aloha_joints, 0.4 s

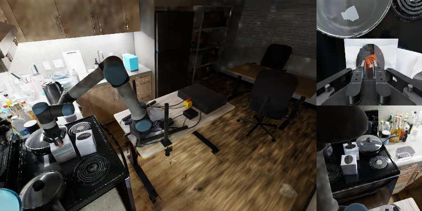R joints -208 -71 103 -123 -90 70, 565 -152 132, 1 -1 -100, -99 14 -1, 18. Camera 568 789 885, -58 -58 -56, -71 71 0
[-3.634, -1.245, 1.806, -2.141, -1.572, 1.218, 0.21]

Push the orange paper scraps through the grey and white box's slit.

[-3.637, -1.239, 1.812, -2.145, -1.572, 1.216, 0.21]
